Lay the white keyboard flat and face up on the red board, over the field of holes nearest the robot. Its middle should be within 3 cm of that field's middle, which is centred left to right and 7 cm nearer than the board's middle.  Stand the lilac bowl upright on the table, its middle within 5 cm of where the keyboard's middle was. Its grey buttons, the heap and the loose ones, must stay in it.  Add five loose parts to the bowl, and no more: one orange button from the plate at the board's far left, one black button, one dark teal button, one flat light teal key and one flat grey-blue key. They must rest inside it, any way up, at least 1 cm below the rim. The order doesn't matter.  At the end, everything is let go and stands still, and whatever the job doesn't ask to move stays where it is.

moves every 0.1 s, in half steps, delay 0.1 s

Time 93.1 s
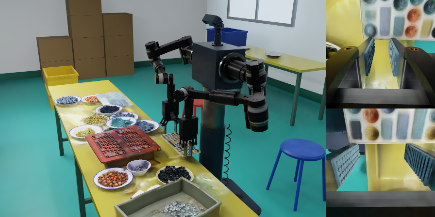C520 R513712713500600502409501458062 L534711640501600499590500543020

R489474494 L488474504
R491478495 L490478503
R487482495 L486482503
R483482494 L482482504
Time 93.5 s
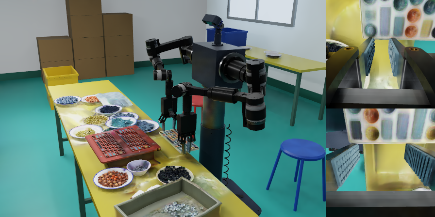C520 R510708713500600502409500458062 L532707640501600499590500543020

R480480495 L482480504
R480480495 L480480503
R480480495 L480482503
R483482494 L482482504
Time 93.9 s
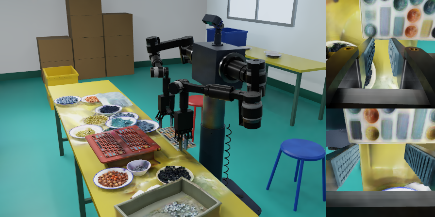C520 R506703713500600502409500458062 L527702640501600499590500543020

R479488494 L480488503
R475492493 L475492504
R475494493 L473494503
R474494495 L473494503
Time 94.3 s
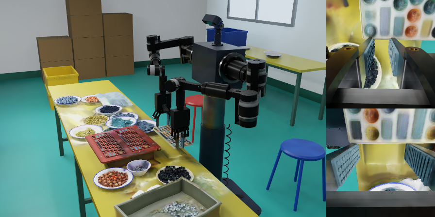C520 R501701713500600502409501458062 L523700639501600499590500543020

R474494495 L475494504
R474494495 L475494504
R475494493 L473494503
R479494494 L477494505
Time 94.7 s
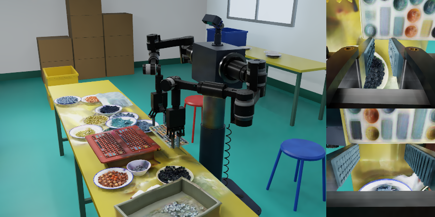C520 R495700713500600502409501457062 L517699639501600499590500543020

R479498494 L477498505
R474500495 L473500503
R472500494 L473500503
R475500493498500499500 L475500504
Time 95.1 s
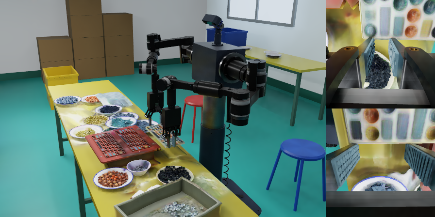C520 R489700713500600502410501457062 L512699639501600499590500544020

R474500495 L473500503
R474500495 L473500503
R479500494 L477500505
R479500494 L477500505
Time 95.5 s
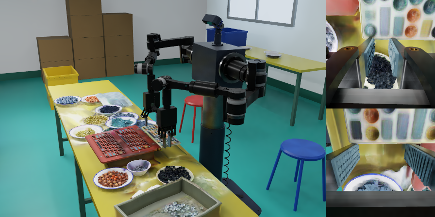C520 R483700713500600502410501457062 L505699639501600500590500544020

R475500493 L475500504500498500500
R474500495 L475500504
R475498493 L475500504
R475498493 L473500503
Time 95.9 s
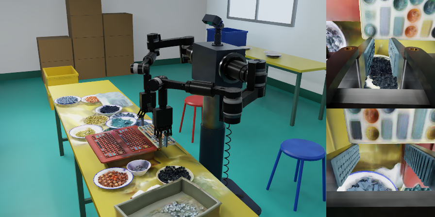C520 R478700712500600502410501457062 L501699639501600499590500544020

R474500495498500499500 L473500503
R479500494 L478500503
R479500494 L478500503
R477500494 L475500504
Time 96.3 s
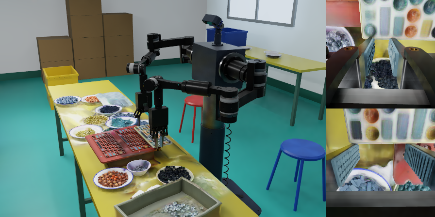C520 R472700712500600502410501457062 L495699639501600499590500544020

R474500495 L475500504
R474500495 L473500503
R475500493 L473500503
R477500494 L475500504
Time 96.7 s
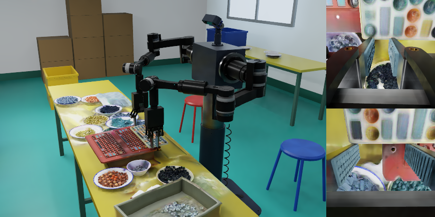C520 R466700712500600502410501457062 L489699639501600499590500545020

R476500496 L475500504
R474500495 L475500504
R475500493 L473500503
R474500495 L473500503
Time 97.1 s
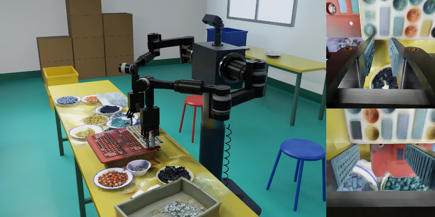C520 R461700712500600502410501457062 L484699638501600499590500544020

R474500495 L475502506
R477502494 L475502504
R477502494 L475502504
R477504494500500500500 L475504504
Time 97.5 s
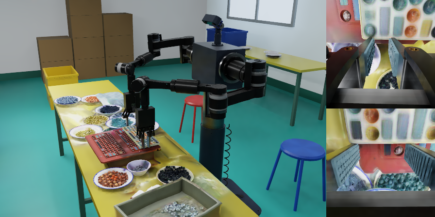C520 R454700712500600502410501456062 L477699638501600499590500545020

R474504495 L475504504
R474504495 L475504504
R477504494 L475504504
R485502495 L482504504
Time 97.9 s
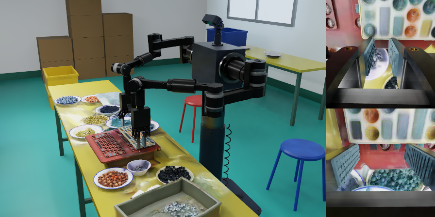C520 R448701712500600502410501457062 L471699638500600499590500545020

R485506495 L483506505500498500500
R479510494 L477510505
R489508494 L485506505
R499506496 L498506506
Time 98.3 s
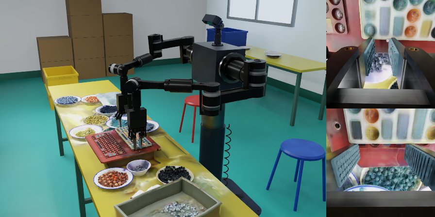C520 R445702712500600502410501457062 L468701638500600499589501545020

R501508496 L501508504
R501508496 L501508504
R501506496 L501506503
R502504494 L501504503
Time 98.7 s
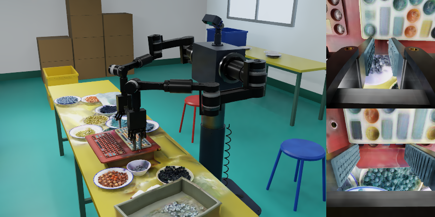C520 R445704712500600502410501456062 L468702638500600499589500545020

R502504494 L501504504
R499502502 L503502499
R497500508 L505500491
R495500507 L507500492
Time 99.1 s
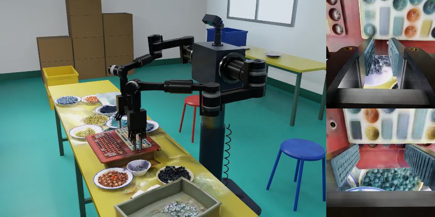C520 R445704712500600501410500456062 L468702638500600500589500545020

R495500507 L505500491
R495496509 L506498489
R494494511 L507496487
R495486507500498500522 L505486491500500500526
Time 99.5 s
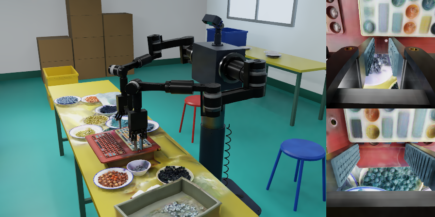C520 R445704713500600501410500456062 L470702637500600500589500545020

R499476504500498500522 L504476495500500500526
R499472502500500500516 L503472497500500500517
R497472501500502500505 L501472496
R497472501 L501472496
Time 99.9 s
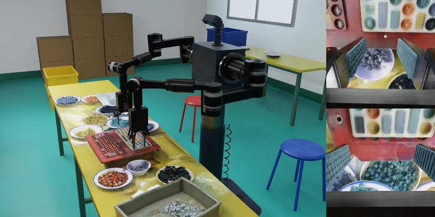C520 R444698713500600501410500456083 L470697637499600500589500545045

R497472503 L503474497
R499482502 L503484497
R500494500 L501494498
hold
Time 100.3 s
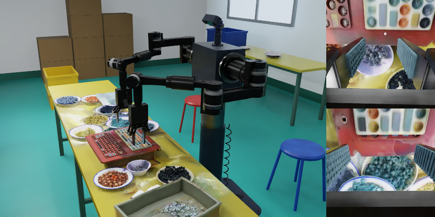C520 R444694713500600501410500456083 L470693636499600500589500545045

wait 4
L501504496502504501500
L500510489509514503500
L501518479516522510500
L504524472518528515500
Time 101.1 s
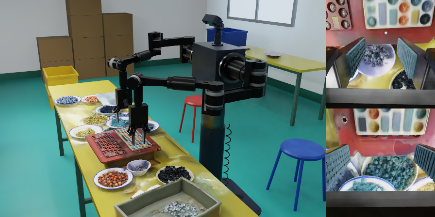C520 R444694713500600501410500456083 L470695634496600507594501535045

L510524467521532518500
L514518467520530520500
L518512468518528521500
L520506473515524522500
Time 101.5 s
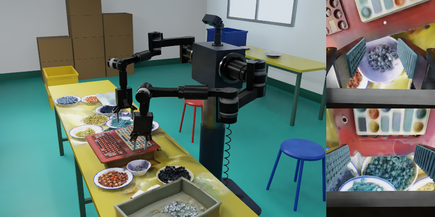C520 R444694713500600501410500456083 L473699628483595525598515509045

L518502479510516519500
L512500485505508510500
L505500491
hold
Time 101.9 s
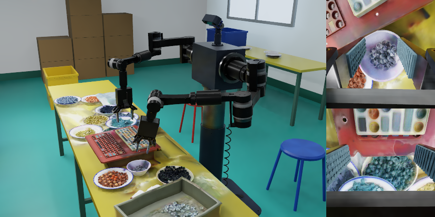C520 R444694713500600501410500456083 L475699626479593530598521504045

hold
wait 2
L501504498501502503500
L506512496504506508500
L512520490504510512500
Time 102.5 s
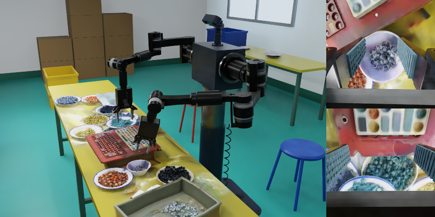C520 R444694713500600501410500456083 L476700625476592532597525500045

L519526481505512517500
L525528477505514523500
L529528472502514524500
L533526467499512525500
